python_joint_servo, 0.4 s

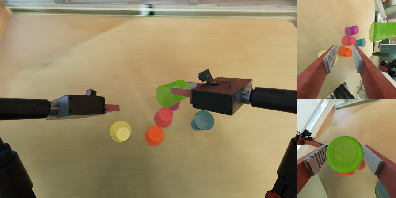R joints 135 -99 -88 -87 34 98 -3, 482 -61 255, 39 68 -62, 49 -72 -49, 57. L joints -111 -107 97 -115 -30 113 -28, 438 149 200, 20 -69 -70, -8 -72 69, 29. Camera 297 60 682, 34 -5 -94, -2 -100 4
right.servo_j([2.364, -1.730, -1.543, -1.520, 0.594, 1.719, -0.045])
right.gripper.move(0.057)
left.servo_j([-1.942, -1.867, 1.693, -2.011, -0.520, 1.972, -0.491])
left.gripper.move(0.029)

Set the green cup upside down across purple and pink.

right.servo_j([2.517, -1.759, -1.800, -1.498, 0.338, 1.921, 0.033])
right.gripper.move(0.017)
left.servo_j([-1.833, -1.802, 2.136, -2.148, -0.132, 2.043, -0.507])
left.gripper.move(0.028)
